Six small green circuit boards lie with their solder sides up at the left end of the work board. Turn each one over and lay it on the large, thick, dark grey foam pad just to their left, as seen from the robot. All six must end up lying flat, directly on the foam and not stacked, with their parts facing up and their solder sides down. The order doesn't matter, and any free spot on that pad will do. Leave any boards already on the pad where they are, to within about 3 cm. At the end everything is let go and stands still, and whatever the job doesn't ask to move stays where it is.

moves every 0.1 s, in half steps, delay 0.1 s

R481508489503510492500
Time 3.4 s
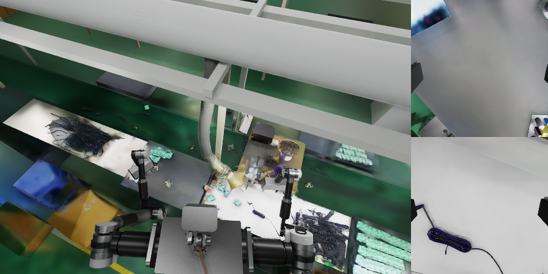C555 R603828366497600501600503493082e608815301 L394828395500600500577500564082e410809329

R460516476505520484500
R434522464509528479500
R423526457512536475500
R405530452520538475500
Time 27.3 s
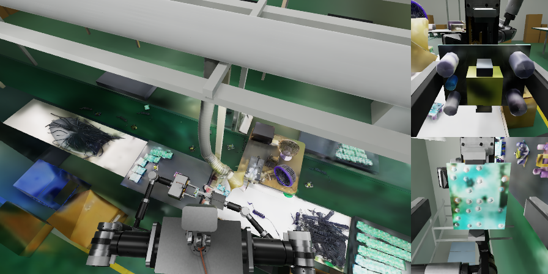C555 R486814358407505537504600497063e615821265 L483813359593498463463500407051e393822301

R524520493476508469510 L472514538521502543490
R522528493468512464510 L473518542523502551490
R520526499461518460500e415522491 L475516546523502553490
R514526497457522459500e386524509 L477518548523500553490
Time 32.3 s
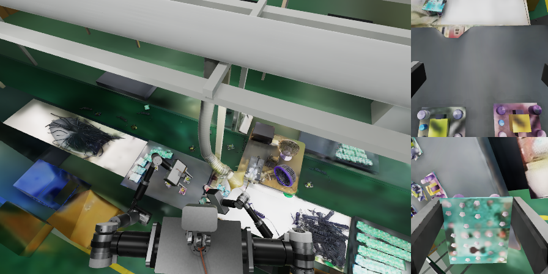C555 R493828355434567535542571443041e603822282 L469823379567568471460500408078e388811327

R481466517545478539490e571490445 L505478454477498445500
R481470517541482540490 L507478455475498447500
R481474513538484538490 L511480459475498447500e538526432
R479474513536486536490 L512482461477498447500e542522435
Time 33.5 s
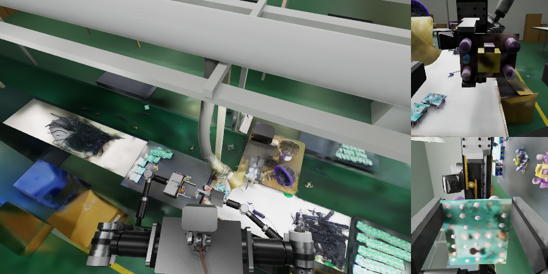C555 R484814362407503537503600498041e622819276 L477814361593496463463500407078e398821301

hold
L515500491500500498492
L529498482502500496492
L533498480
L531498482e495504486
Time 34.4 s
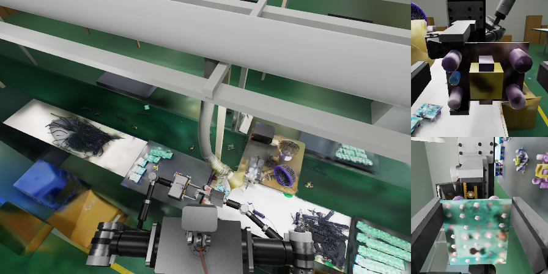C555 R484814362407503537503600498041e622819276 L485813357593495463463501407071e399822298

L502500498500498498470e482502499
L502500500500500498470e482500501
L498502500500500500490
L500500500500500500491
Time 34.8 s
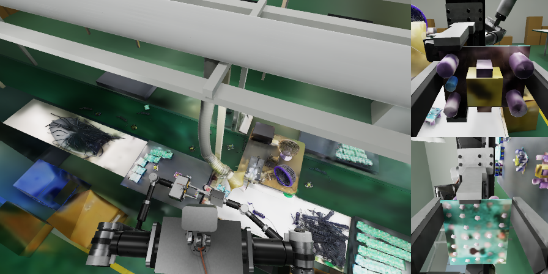C555 R484814362407503537503600499041e622819276 L486813357593494464464502407051e398822297

L500500500500500500491
L500500500500500500491
R502500500500500500522
R504498500500500500522
R514498495500500500508 L486500505
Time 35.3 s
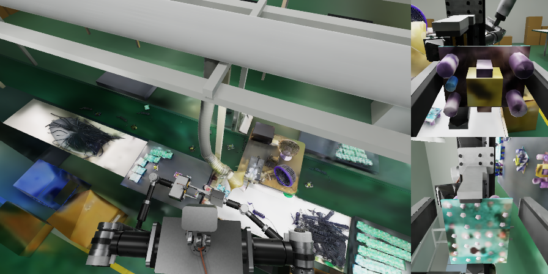C555 R484813362407503537503600498059e622819276 L486813357593494463464502407051e397822298

R522500493 L475502510e473498510
R530510494499504488500 L473506514505500512490e463496518
R536520498499510476500 L477510513509500523490
R542526501502514462510 L483510513514502533490
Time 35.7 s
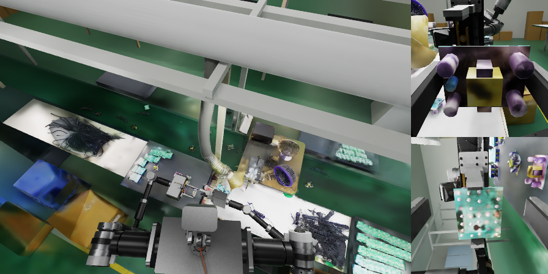C555 R489815361409509539508600497063e626817276 L481814359593500464464501407051e392822300

R542532503501516454510e464520440 L487514511516502539490
R551538513499524448500e423536421 L491514511521502545490
R553540515497526446500 L491516511521502551490
R547536509499524448500 L493516510521502553490
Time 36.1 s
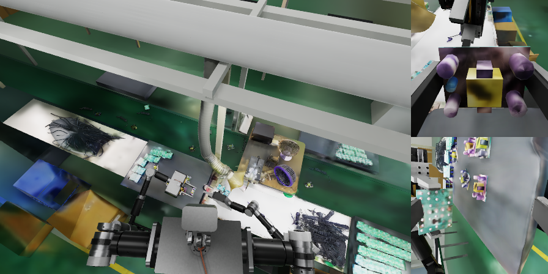C555 R499824361423541549543590493073e622819270 L479818361588533465463501407051e387820308

R542536505501522448500 L495516510523502553490e502480558
R542536503499522448500e401520484 L497516508523502553490e514478561
R540536503501524448500e397518486 L500516508521502553490
R536534496501524448500 L500516508521502553490
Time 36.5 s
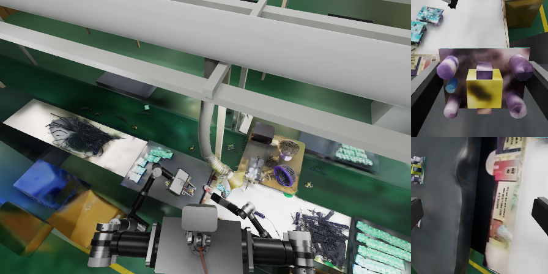C555 R510833363456567560574565482073e604823266 L477822364566570473462500408051e386815320

R534530492501524448500 L500514508523502553490
R534526492503524450500 L500516508523502551490
R531524490503524450500 L502516506521500551490
R529520488503524450500e420496503 L502516504519500547490
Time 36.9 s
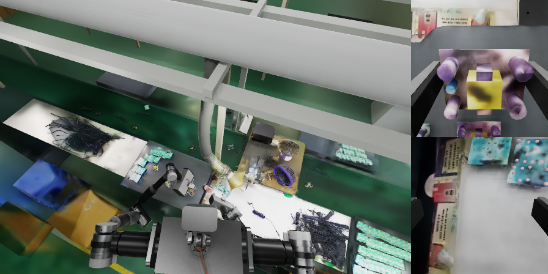C555 R520840362498575566588532466073e586825267 L476826365533593486462499407051e393809334

R525516488503524454500e426494507 L502516504519502543490
R520518493504522462500 L502518504516502535490e557486514
R518516499504518468500 L502516504512500527490e552496499
R514516507501508484500 L504518498505500514490
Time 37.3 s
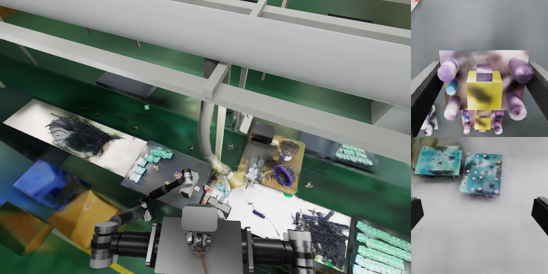C555 R527845360533569564587504451073e574824269 L476830367504600498462500407051e403804340

R507516514 L504520498
R507508510 L500514500
R502502504 L498504500e505508490
Le507506490
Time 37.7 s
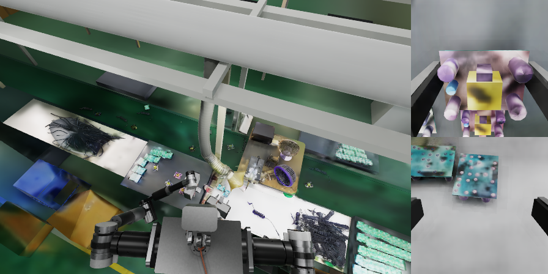C555 R527847362537567564586501449073e572823270 L476833367500600500462500407051e405804339

hold
hold
hold
R505512514506508496490 L500514500
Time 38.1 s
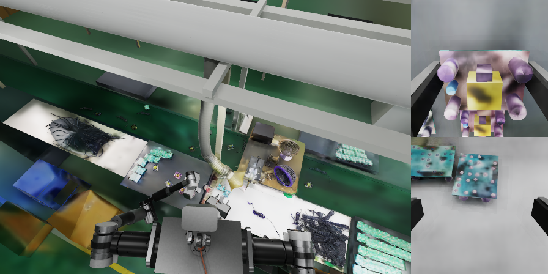C555 R527847362537567564586501449073e572823271 L476833366500600500462500407051e406805338

R512524527513516491490 L500530500
R512526529511514491500 L498534498
R510524525508510494500 L498532498e504520470
R509516519504504496500 L500524500e512520469
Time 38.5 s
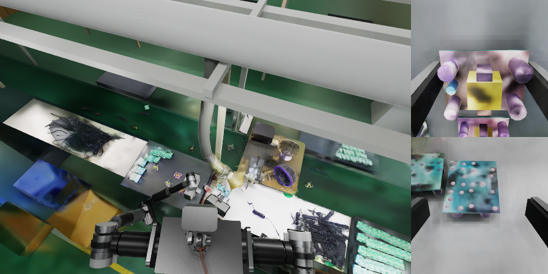C555 R530852367547561564581500441064e570823273 L476838367500600500462500407051e405806336

R509512513 L502518496
R506508508 L500512498
R504506504 L500506500
R502502502500500500468 L500502500500500500520e509506487
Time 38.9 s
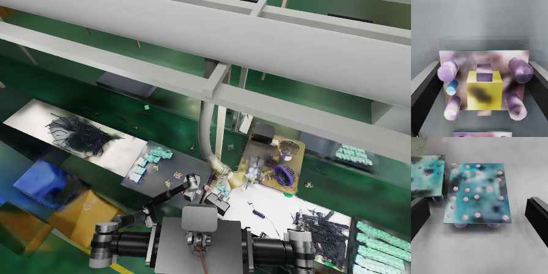C555 R531854369548559565581500441064e570823275 L476842366500600500462500407051e406809333

R500500500500500500468 L500500500500500500520e509506487
R500500500500500500489 L502500498500500500507
R500500500500500500491
R500500500500500500491
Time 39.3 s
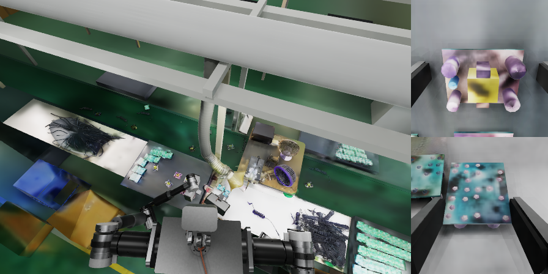C555 R531854369548559565581500441041e570823275 L476842366500600500462500407071e407809331

R500500500500500500491
R496490492 L500484500
R489478487 L500468500
R475468488501502512490 L500462502493494482500
R463460490500502526490 L498462504486486465500
R454452495498504538490 L492466504479478455508
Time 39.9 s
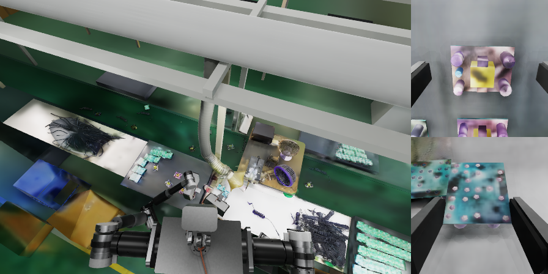C555 R528849367545562565580504440041e568822274 L476835366509600496465500406071e407810330

R448448497499506546490 L490466505475472449508
R440446500499506554490e486496507 L486466507473468450500
R436444500498504560490e491496509 L484464507471468450500
R436438506498504564490 L484464505467466450500e482522443
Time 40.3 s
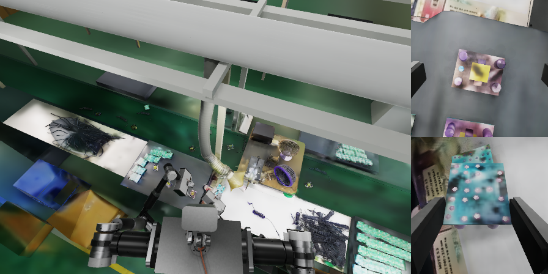C555 R516839366521575562571532437041e564821273 L474828367545588484483491402078e402816320

R434438504498506566490 L484464505463464450500e484520443
R434438500498508566490 L480468505463466452500
R434440498498506566490e501500488 L482466505461466450500
R436442500498506564490e514504493 L486468505461468450500
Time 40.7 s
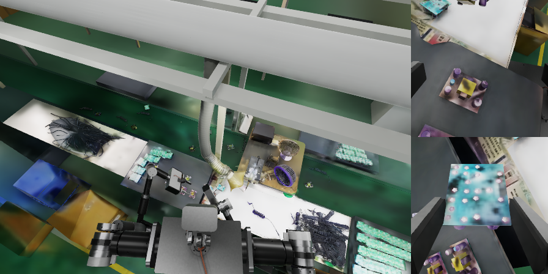C555 R500825367485578561545561434041e561820269 L472820368578559479499468405078e401820308

R442444502500504560490 L486470503461472450500e500514436
R448450497497504552490 L490470501463474448500e494512434
R454454497497504546490 L492478500465476450500
R460462497500504538490e519504487 L500482500471480456500
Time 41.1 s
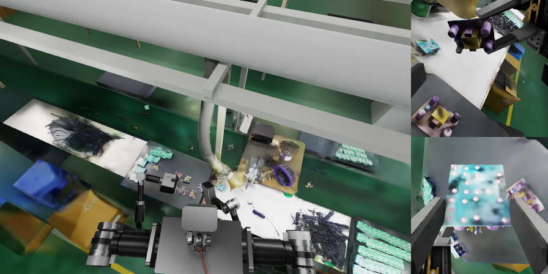C555 R488813367456565561514573433041e562821265 L470812369597519486500443418078e403822295

R467470492502506530490e526506492 L506484498478484461500e508504443
R482484495501502514490 L516492497487492479500e484504465
R492494497 L522506495
R496496500 L514502497
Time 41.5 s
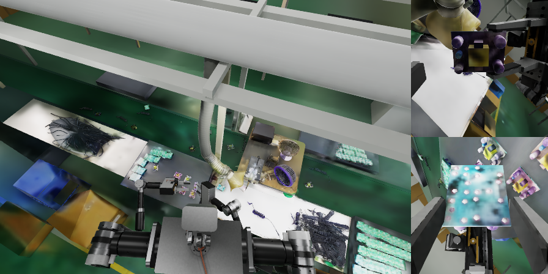C555 R482808366446556563498574433041e564821263 L472810369600496494493433427078e405823285

Re507502510 L504500498e490502497
Re508502507 Le488502497
hold
hold
